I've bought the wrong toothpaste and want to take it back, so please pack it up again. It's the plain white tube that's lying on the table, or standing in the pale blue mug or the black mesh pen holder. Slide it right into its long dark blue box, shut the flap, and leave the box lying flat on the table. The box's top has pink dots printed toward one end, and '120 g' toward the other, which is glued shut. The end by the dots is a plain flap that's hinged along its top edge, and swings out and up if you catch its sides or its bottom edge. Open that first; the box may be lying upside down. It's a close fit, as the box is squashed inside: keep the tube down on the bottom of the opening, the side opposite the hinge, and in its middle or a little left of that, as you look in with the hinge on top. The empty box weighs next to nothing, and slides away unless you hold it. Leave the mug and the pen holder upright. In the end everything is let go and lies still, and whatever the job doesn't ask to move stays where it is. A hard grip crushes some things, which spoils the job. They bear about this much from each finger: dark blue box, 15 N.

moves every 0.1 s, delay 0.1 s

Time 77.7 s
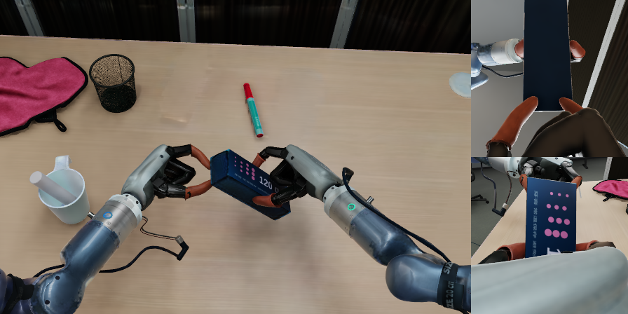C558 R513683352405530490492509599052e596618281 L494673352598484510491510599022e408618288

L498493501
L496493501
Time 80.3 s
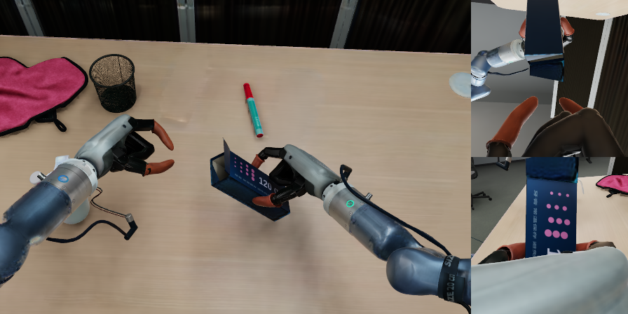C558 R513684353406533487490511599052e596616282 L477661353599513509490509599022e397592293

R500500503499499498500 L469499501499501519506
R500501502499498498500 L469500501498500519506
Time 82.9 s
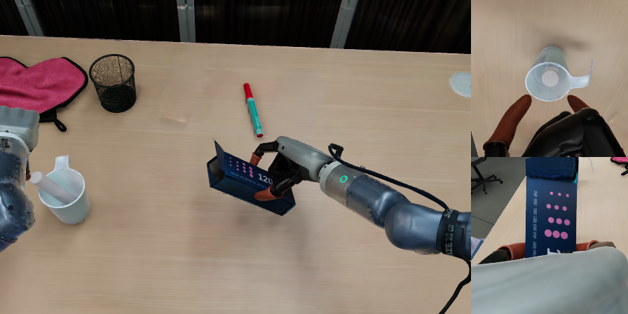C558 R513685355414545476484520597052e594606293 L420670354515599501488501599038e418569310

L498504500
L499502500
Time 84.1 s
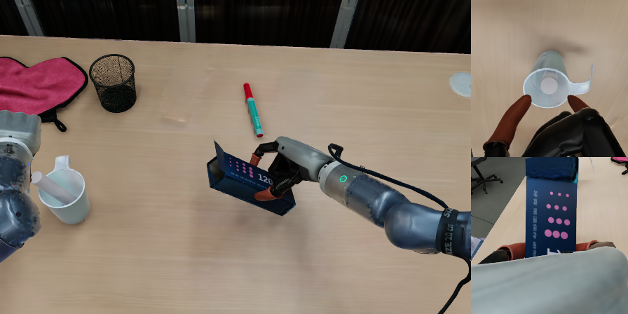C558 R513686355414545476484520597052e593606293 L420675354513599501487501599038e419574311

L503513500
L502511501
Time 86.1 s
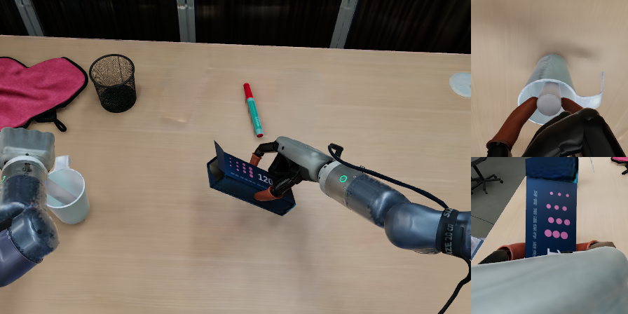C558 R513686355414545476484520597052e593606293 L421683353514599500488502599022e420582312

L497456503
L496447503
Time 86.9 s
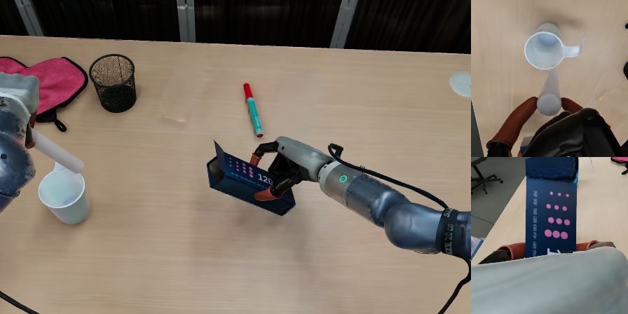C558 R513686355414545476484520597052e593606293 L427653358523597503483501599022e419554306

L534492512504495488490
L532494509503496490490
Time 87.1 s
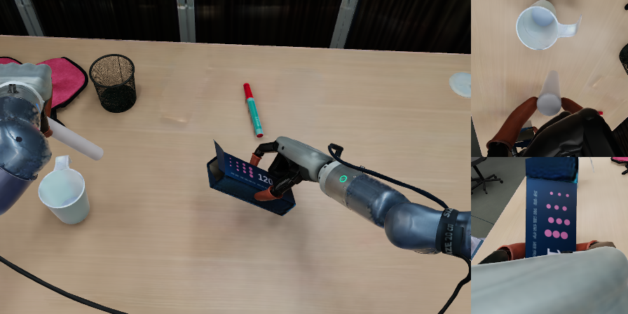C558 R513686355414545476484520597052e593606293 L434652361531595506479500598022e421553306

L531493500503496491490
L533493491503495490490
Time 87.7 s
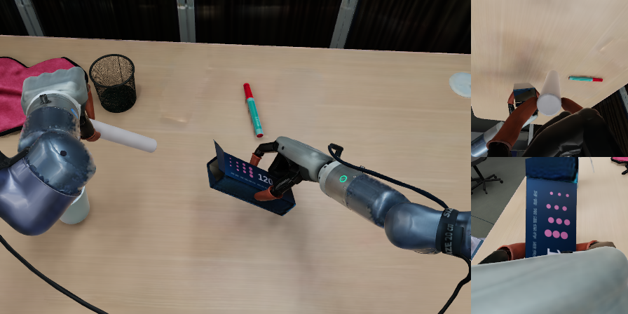C558 R513686355414545476484520597052e593606293 L453648354551585517468500595022e428555310

L527498479502497494490
L525501483501498495490
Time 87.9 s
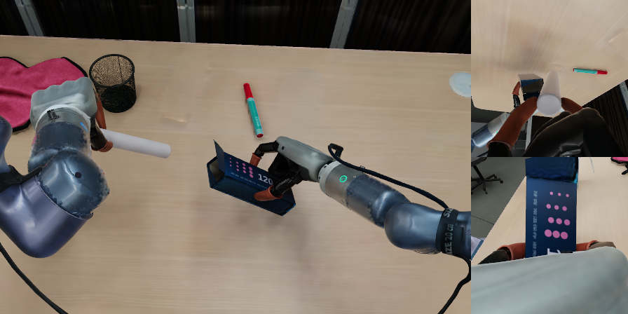C558 R513686355414545476484520597052e593606293 L457647351554582519466500594022e431557311

L521502487501499495490
L517501490501499496490
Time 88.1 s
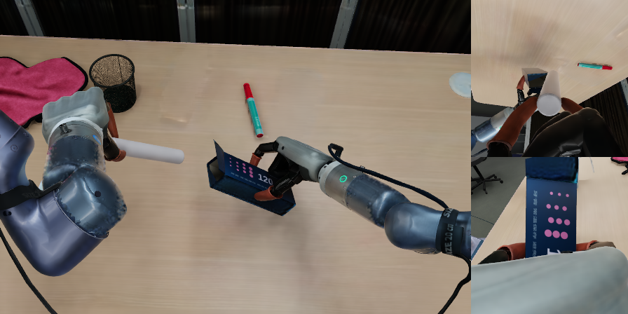C558 R513686355414545476484520597052e593606293 L462648348556580521464501593022e435559313

L510501493
L509503499
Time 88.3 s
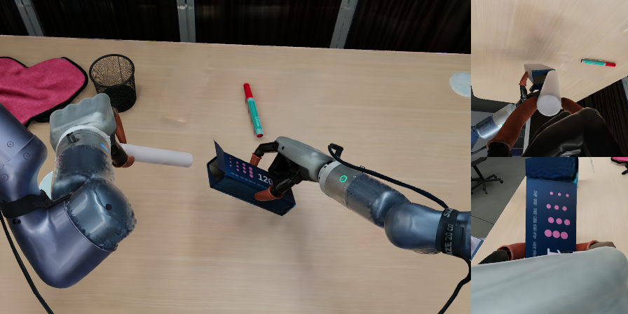C558 R513686355414545476484520597052e593606293 L465648346558579522463501593022e437561314

L508505502
L508505502
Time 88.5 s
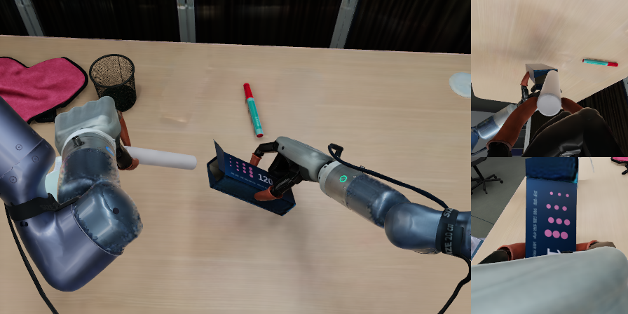C558 R513686355414545476484520597052e593606293 L467649346558578521463502593022e439562314

L507504502
L506503503
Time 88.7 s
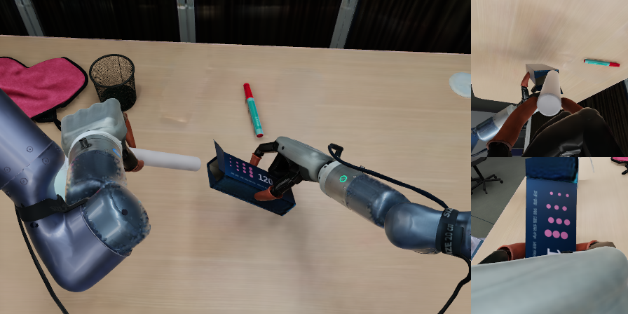C558 R513686355414545476484520597052e593606293 L468650346558579521463502593022e440563315

L506503503
L506503503
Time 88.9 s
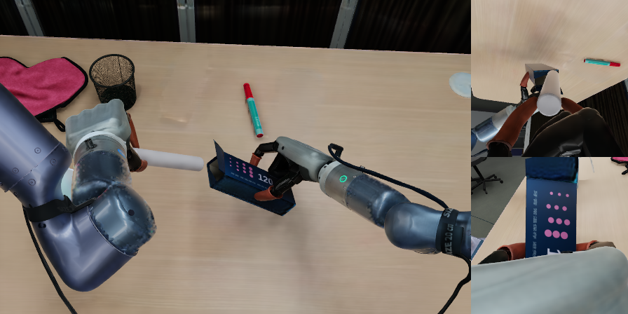C558 R513686355414545476484520597052e593606293 L469651346558578522463502593022e441564315

L505502502
L503501501
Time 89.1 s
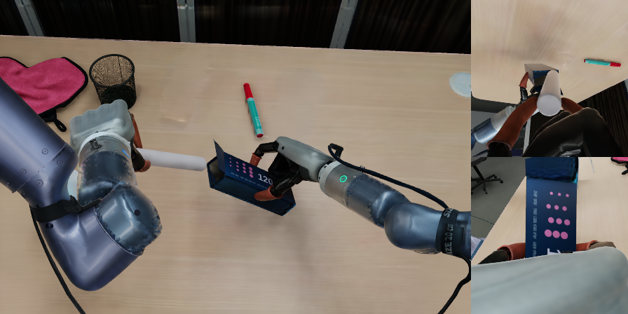C558 R513686355414545476484520597052e593606293 L470652347558578522463502593022e442565315

hold
hold
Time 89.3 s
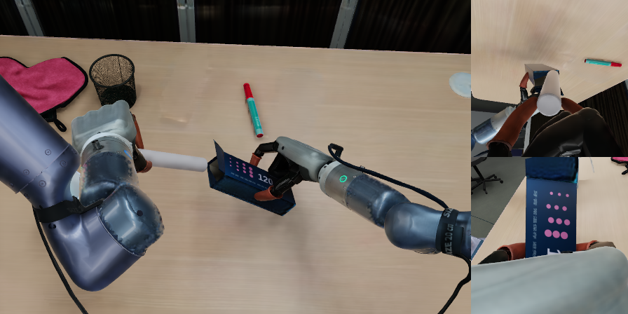C558 R513686355414545476484520597052e593606293 L470652347558579521463502593022e442565315

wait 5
L501499499500501499490
L503500498499503497490
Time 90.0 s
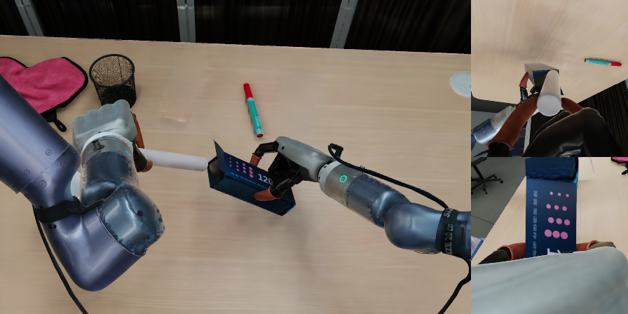C558 R513686355414545476484520597052e593606293 L470652347558578521464501593021e442565315

L504502499
L504504500
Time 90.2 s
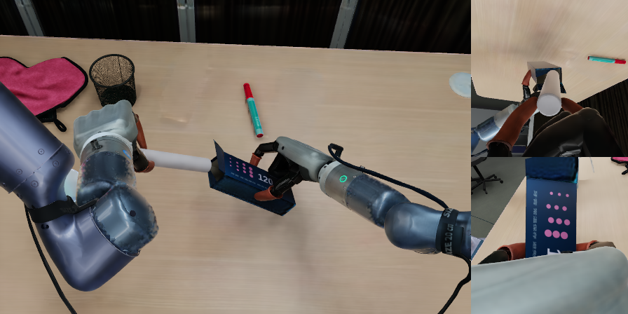C558 R513686355414545476484520597052e593606293 L471652347560577520466503594021e441565315

L505505500
L506505499
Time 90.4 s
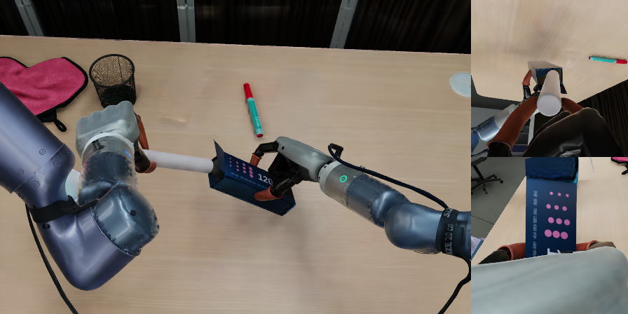C558 R513686355414545476484520597052e593606293 L472653347561577519466503594021e441566315

L506505499
L506505499
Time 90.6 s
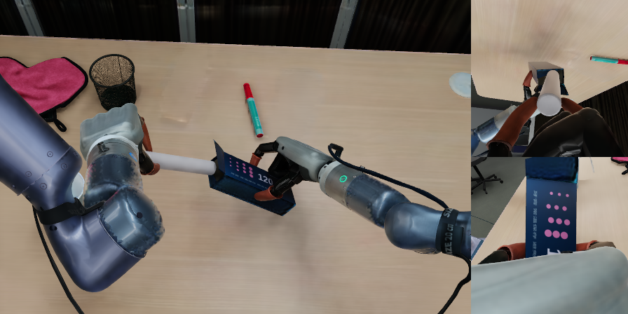C558 R513686355414545476484520597052e593606293 L473654346561577519466503594021e442567315

L503503500
L504504499
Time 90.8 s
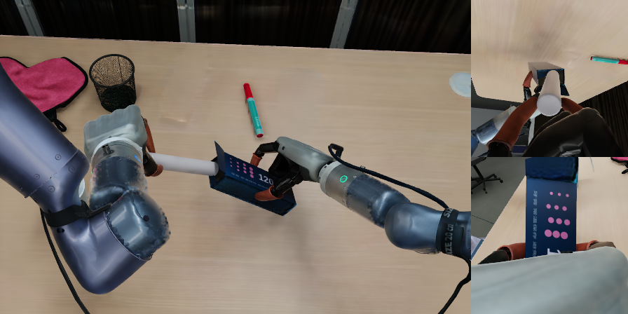C558 R514686355414545476484520597052e593606293 L474654347560577520466503594021e444568316

L505505499
L504504499
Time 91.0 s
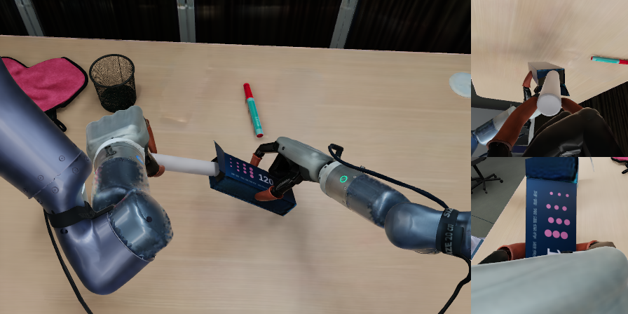C558 R513686355414545476484520597052e593606293 L475655346561577520466503594021e444568316

L503503500
L505504499
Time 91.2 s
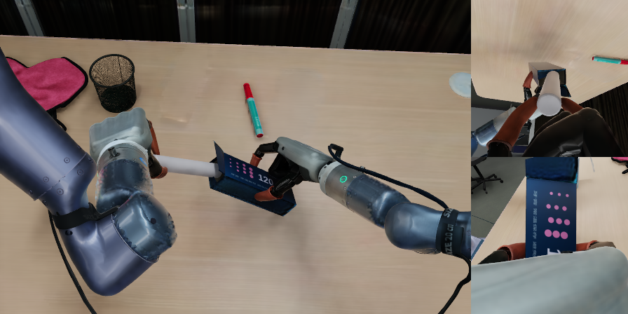C558 R513686355414545476484520597052e593606293 L476656347561577519466503594021e445569316

L504503499
L501502499
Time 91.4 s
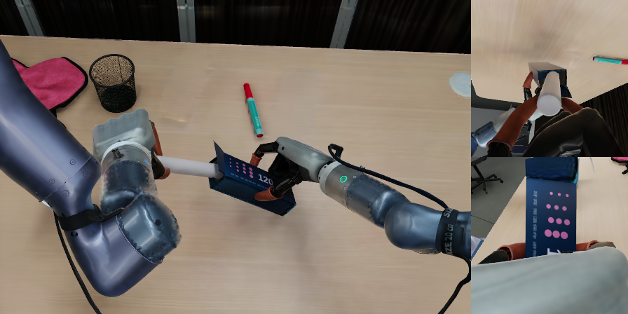C558 R513686355414545476484520597052e593606293 L477657346561577519466503594021e446570316

hold
hold
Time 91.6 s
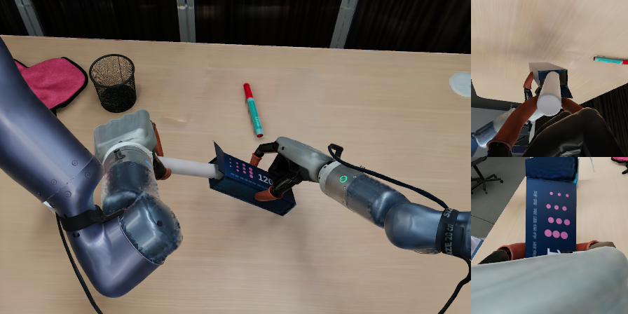C558 R513686355414545476484520597052e593606293 L477657346561577519466503594021e446570316

hold
L502504503499501499490
L505507505497503499490
L509511508496505498490
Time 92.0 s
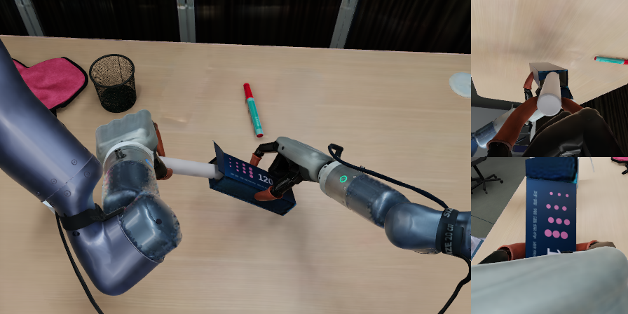C558 R513686355414545476484520597052e593606293 L477658347561577518468504594021e445570316

L513515510495506497490
L517518511494507496490
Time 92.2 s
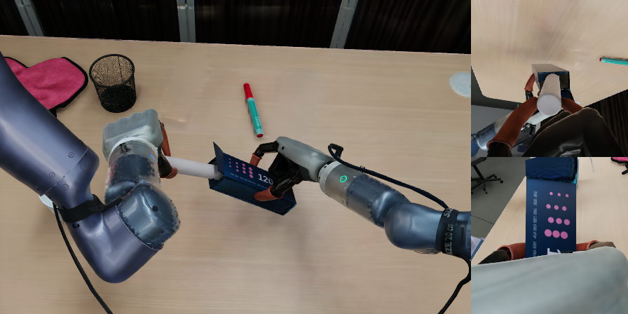C558 R513686355414545476484520597052e593606293 L480660349563577513471508596021e443570316

L518518510494506496490
L512511507497504498490
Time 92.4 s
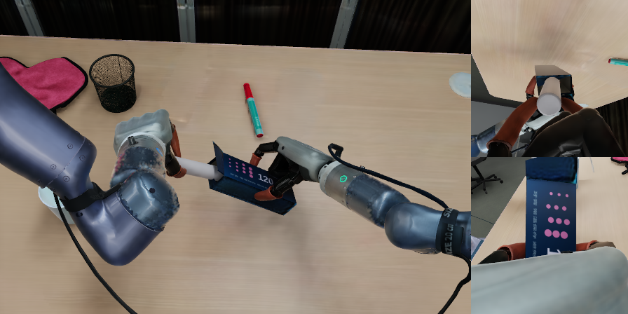C558 R513686355414545476484520597052e593606293 L483664351565576506476513596021e442571316

L511509505497504498490
L512510505497504498490
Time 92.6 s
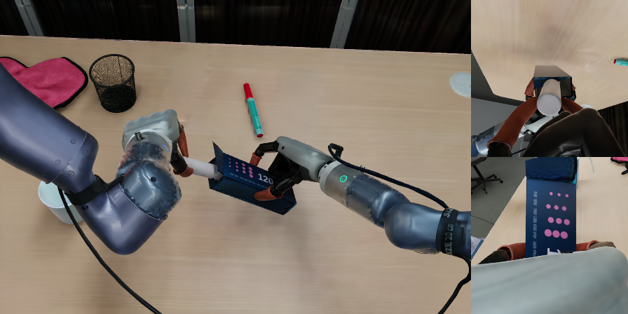C558 R513686355414545476484520597052e593606293 L485666352566575503479515597021e441572316

L511509505497503498490
L509508503498503499490
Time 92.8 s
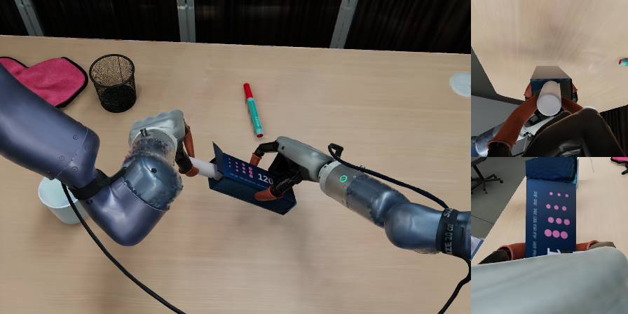C558 R513686355414545476484520597052e593606293 L488668353567574499482517597021e441573316

L506505502
L505505501499501499490
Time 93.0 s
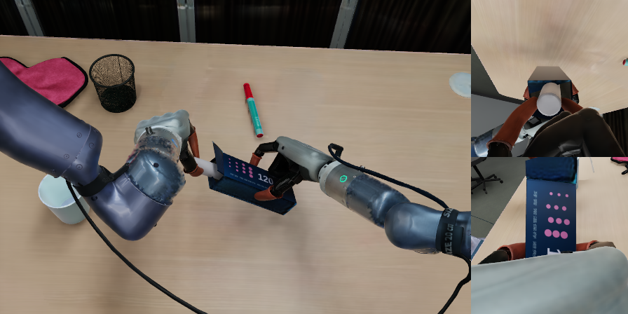C558 R513686355414545476484520597052e593606293 L489670354567574497484518597021e441574316

L506505501
L506505501499502500490
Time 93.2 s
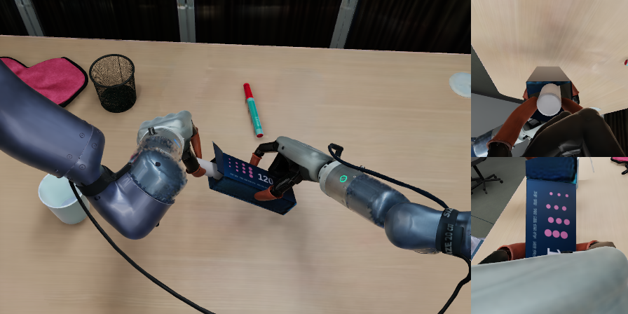C558 R513686355414545476484520597052e593606293 L490670355568573497484519597021e441574316

L506504500
L506504500499501499490
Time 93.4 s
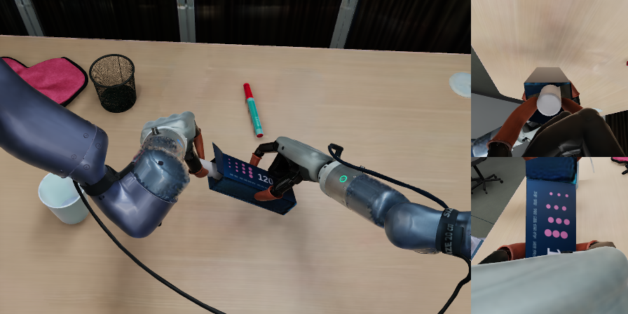C558 R513686355414545476484520597052e593606293 L491671355568574496485519597021e442575316

L504503500
L502501500
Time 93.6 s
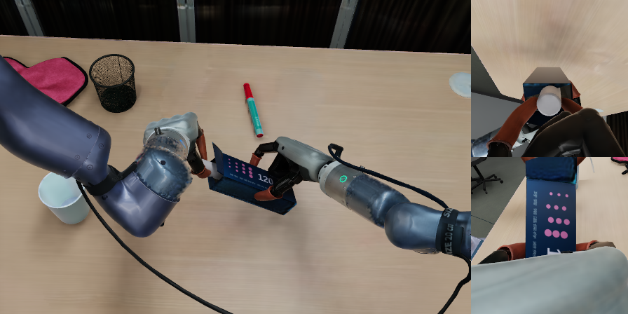C558 R513686355414545476484520597052e593606293 L492672355568573495486520597021e442575317

hold
hold
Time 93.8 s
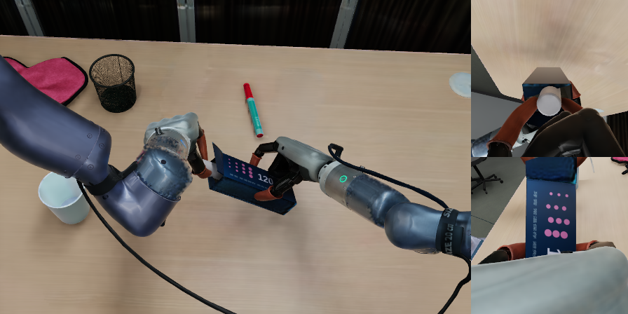C558 R513686355414545476484520597052e593606293 L492672355568573495486520597021e442576317

hold
L501500500500501500522
L501500500500500500522
L500500500500500500512
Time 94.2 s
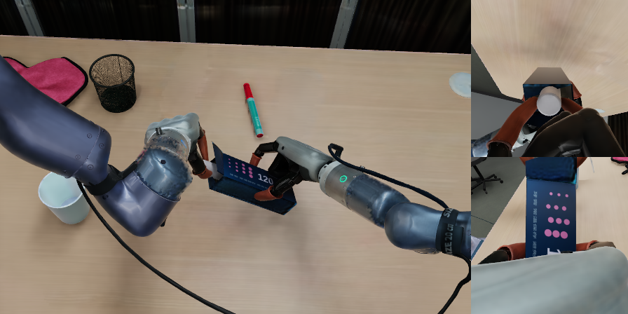C558 R513686355414545476484520597052e593606293 L492672355568573495486520597025e442576317

L500500499500500500505
L500500499
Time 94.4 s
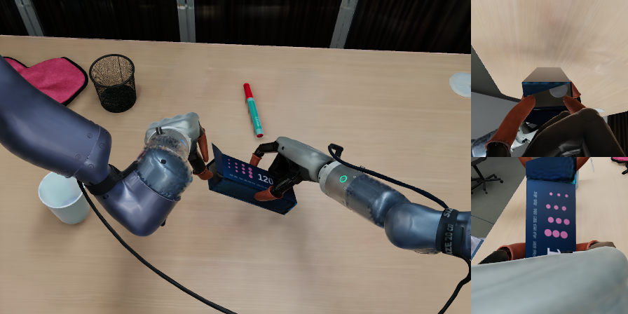C558 R513686355414545476484520597052e593606293 L492672355568573495486520597030e442576317

L500500500
hold
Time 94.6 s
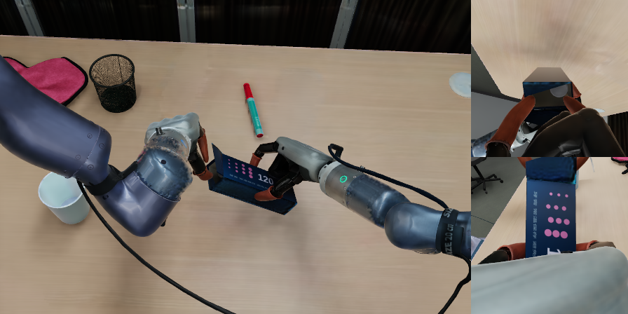C558 R513686355414545476484520597052e593606293 L492672355568573495486520597030e442575316

R497499501501499501500 L491488501499502503496
R494499502502499502500 L483479502498504505500
R494499502 L484475506499503504500
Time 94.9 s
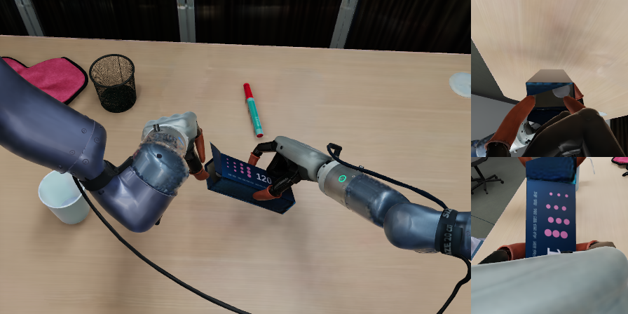C558 R512685356414544476482519597052e593607293 L489668355565576491488521597030e440571316

R497500501 L492485503
R497499501502499501500 L503489504499501502490
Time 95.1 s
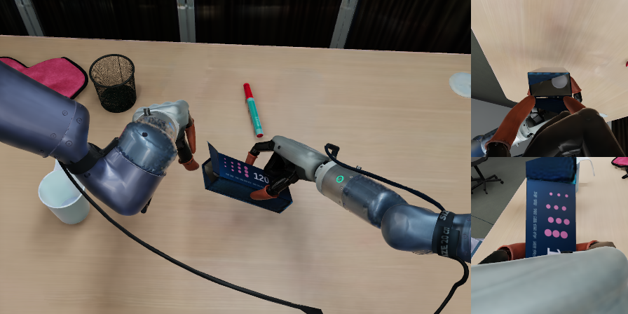C558 R511685356413544476482518597052e593608292 L487666356563577490489521597030e439568315

R496500501 L508490504498503504490
R497500501501499501500 L510487507499502503500
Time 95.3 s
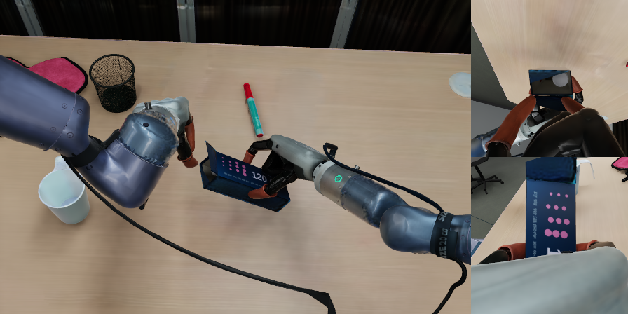C558 R510685356413543476481517597052e593609292 L487664356561578488490522597025e439566315

R498499501 L508490505499501502500
R499500501501500501500 L507492504499501501500
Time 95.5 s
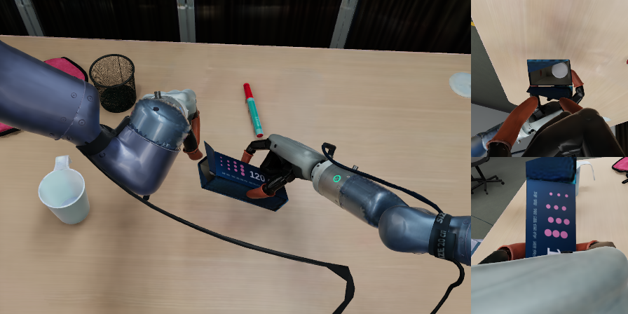C558 R510685356413543475481517597052e593610291 L489662357559580487491523597022e441564315

R499501501 L505493504499501501500
R499501501 L504494504499501501500
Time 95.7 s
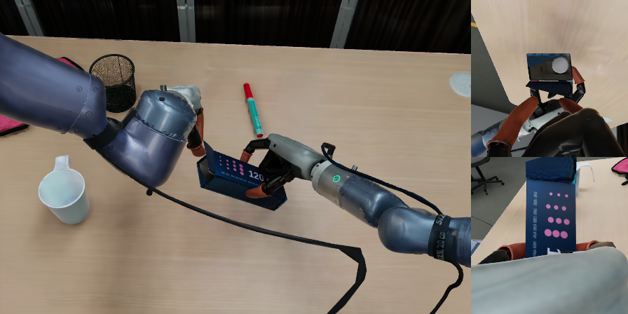C558 R509685356413542475480516597052e592611291 L490660358558580485492524597022e443562314

R498500501501499500500 L505494503500501501500
R498499501 L505494503500501502500
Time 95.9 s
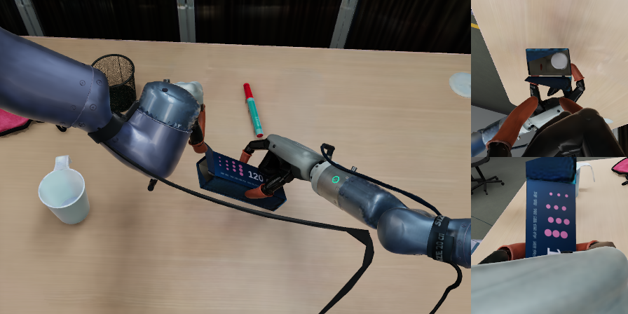C558 R509685356413542475480516597052e592611291 L491659358557581485492524597022e443562314

L504495503
L502497502
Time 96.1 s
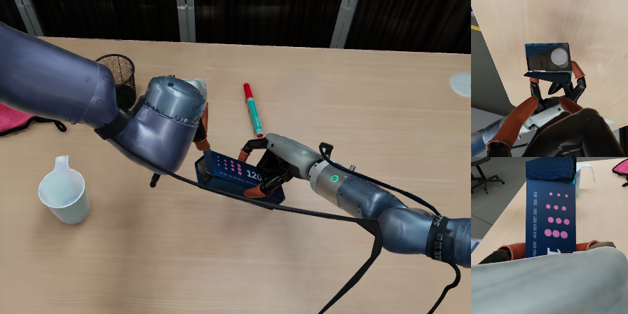C558 R508685356413542475480515597052e592612291 L492658359556582484492524597022e444561314

hold
hold
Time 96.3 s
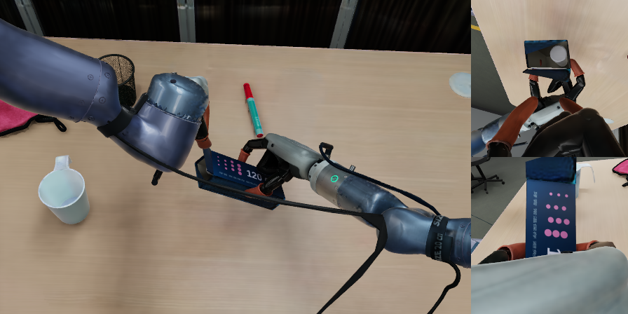C558 R508685356413542475480515597052e592612291 L492658359556582484492524597022e445561314

hold
L503506498
L506512497500500498500
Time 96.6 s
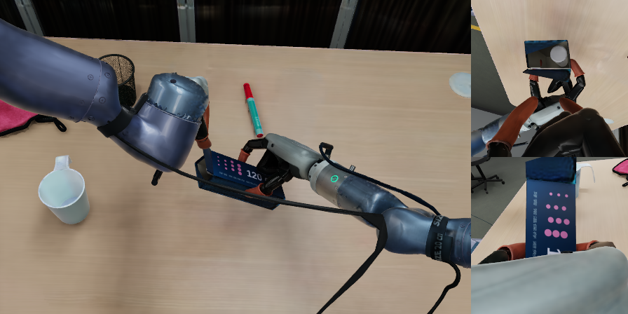C558 R508685356413542475480515597052e592612291 L492658359556582484492524597022e445561314

L500517495
L490519493
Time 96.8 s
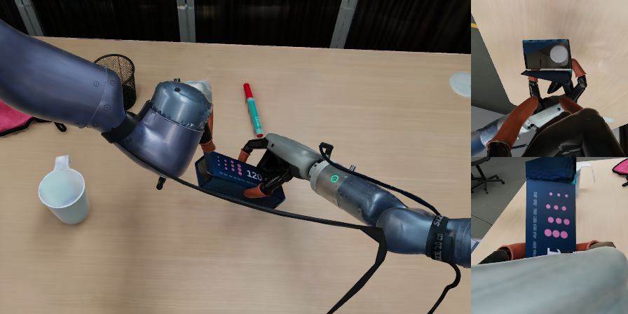C558 R508685356413542475480515597052e592612290 L493661359557580485493524597022e445564315

L486519493
L486516494
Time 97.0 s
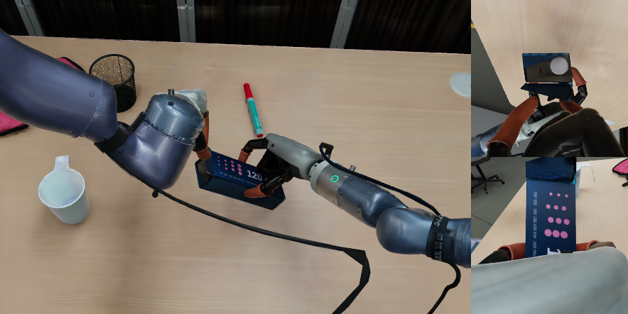C558 R508685356413542475480515597052e592612290 L491664358557580485493524597022e444565315

L489512495
L495511496
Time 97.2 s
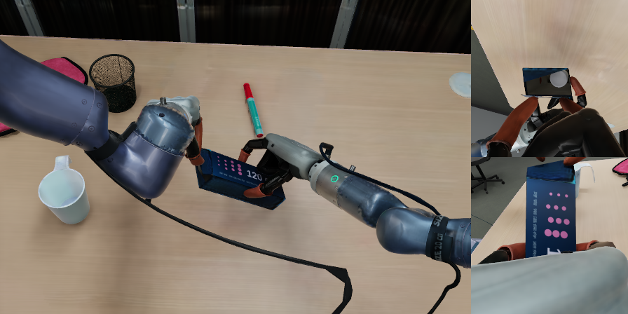C558 R508685356413542475480515597052e592612290 L489667357557581484493524597022e442567316

L498511497
L499510497
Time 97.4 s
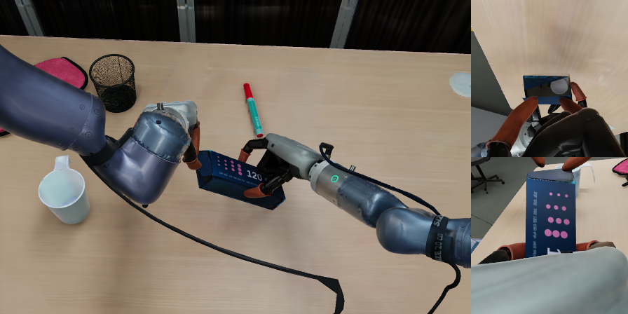C558 R508685356413542475480515597052e592612290 L488669356557581484493524597022e442568316

L498509498
L499507499
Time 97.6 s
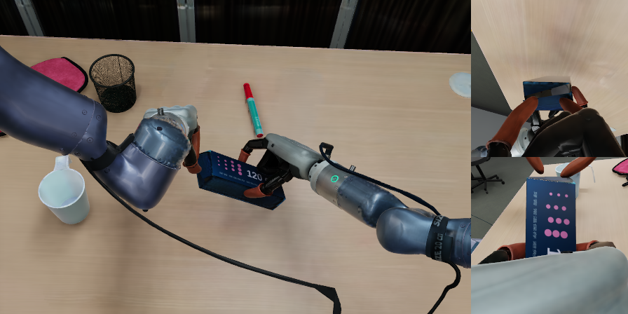C558 R508685356413542475480515597052e592612290 L488671355557581484493524597022e442570316

L500506499
L502506499
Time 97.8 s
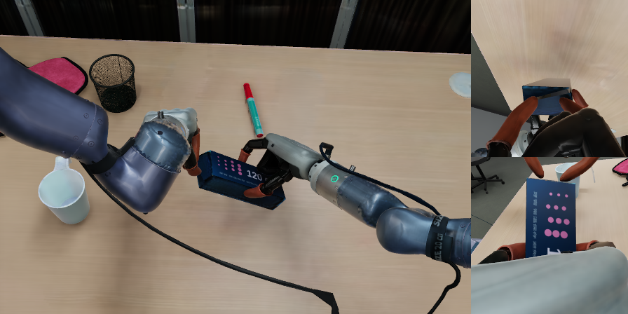C558 R508685356413542475480515597052e592612290 L488672355557581484493524597022e442571316

L502507499
L501505499
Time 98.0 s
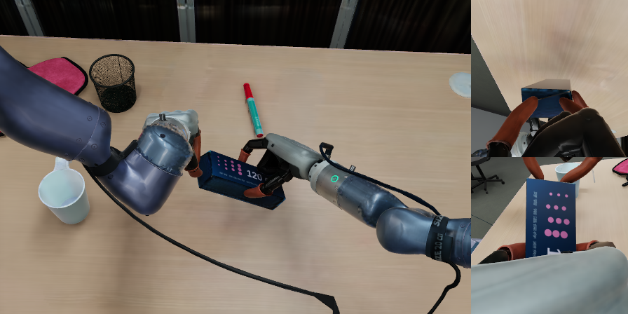C558 R509685356413542475480515597052e592612290 L489673355557581484493524597022e443572316

L500502499
hold
